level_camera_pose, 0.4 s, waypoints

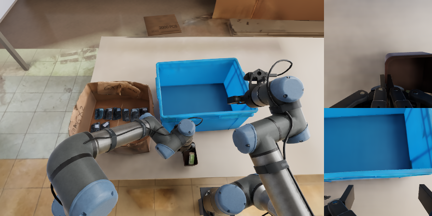R 361 672 464, -2 89 46, 100 0 4, 87. L 138 1011 354, 5 100 1, 100 -5 7, 3. Camera 1081, 2 84 54, 100 -2 0
R590668366498589546600500504087 L535753338505600501600495507003

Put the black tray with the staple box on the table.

R590668366498589546600500504088 L534762338505600500600495507000
